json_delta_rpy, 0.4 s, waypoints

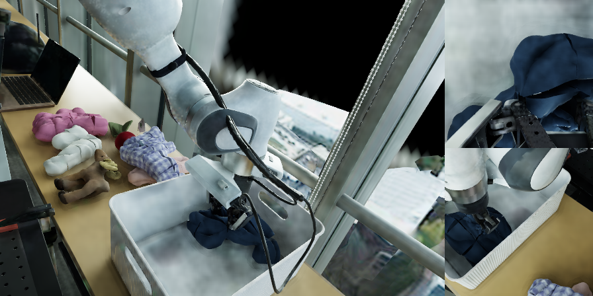R 672 -81 77, -1 -2 -100, -6 100 -2, 45. Camera 293 -411 554, 61 63 -48, 78 -58 22

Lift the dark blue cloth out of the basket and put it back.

{"arm": {"position": {"x": 9.7, "y": 2.9, "z": -16.6}, "rotation": {"roll": 1.3, "pitch": -0.5, "yaw": 0.5}, "grip": 0.97}}
